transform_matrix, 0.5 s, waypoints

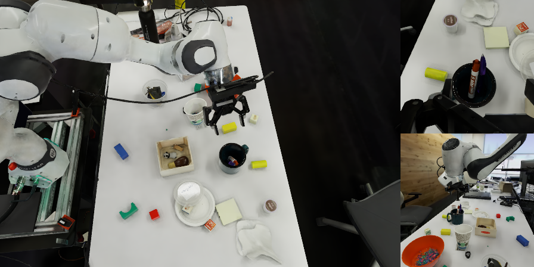R 693 -8 237, 19 -61 -77, -96 -27 -2, 88. Camera 565 -399 999, 3 45 -89, 100 -8 -1
matrix: 0.189 -0.964 0.189 0.693 -0.743 -0.266 -0.614 -0.008 0.642 -0.025 -0.766 0.237; gripper: 0.088

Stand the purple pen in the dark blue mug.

matrix: 0.192 -0.969 0.156 0.684 -0.741 -0.247 -0.625 -0.007 0.644 0.004 -0.765 0.237; gripper: 0.087
